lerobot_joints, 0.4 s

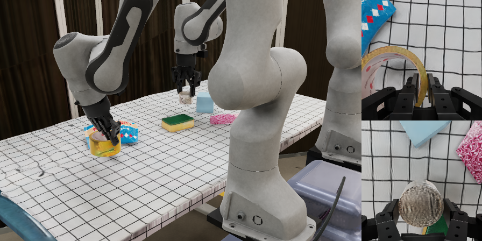R joints 6 20 6 -121 -3 141 57, 567 -130 109, 0 0 -100, -100 -4 0, 53. L joints -4 10 19 -141 -39 138 90, 446 315 86, 1 -38 -93, -100 -5 0, 12. Camera -432 933 549, 65 -67 -36, -72 -70 0
{"right_j1.pos": 6.5, "right_j2.pos": 20.1, "right_j3.pos": 5.7, "right_j4.pos": -120.9, "right_j5.pos": -3.3, "right_j6.pos": 140.9, "right_j7.pos": 56.9, "right_grip.pos": 63, "left_j1.pos": -3.7, "left_j2.pos": 10.4, "left_j3.pos": 18.9, "left_j4.pos": -140.7, "left_j5.pos": -39.1, "left_j6.pos": 138.3, "left_j7.pos": 89.7, "left_grip.pos": 14}

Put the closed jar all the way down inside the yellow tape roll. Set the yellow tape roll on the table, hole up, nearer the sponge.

{"right_j1.pos": 6.3, "right_j2.pos": 20.0, "right_j3.pos": 5.9, "right_j4.pos": -120.9, "right_j5.pos": -3.2, "right_j6.pos": 140.6, "right_j7.pos": 56.8, "right_grip.pos": 16, "left_j1.pos": -3.8, "left_j2.pos": 10.0, "left_j3.pos": 19.0, "left_j4.pos": -141.0, "left_j5.pos": -38.8, "left_j6.pos": 138.2, "left_j7.pos": 89.5, "left_grip.pos": 0}
